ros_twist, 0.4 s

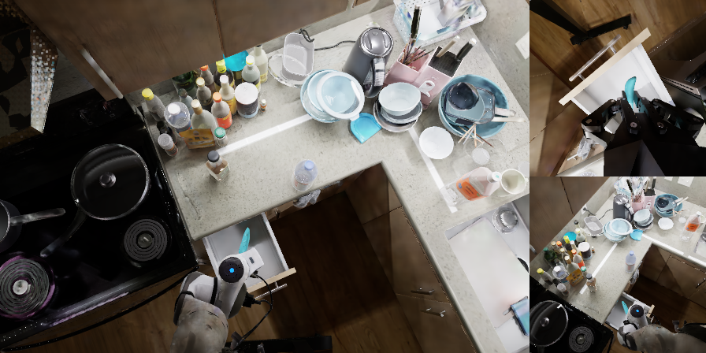R 452 86 17, -1 -1 -100, 31 95 -1, 22. Camera 444 6 1464, 23 -2 -97, -7 -100 1

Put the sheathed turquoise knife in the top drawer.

twist: {linear: {x: 0.012, y: 0.001, z: -0.119}, angular: {x: 0.00, y: 0.01, z: -0.15}}
gripper: {position: 0.000}
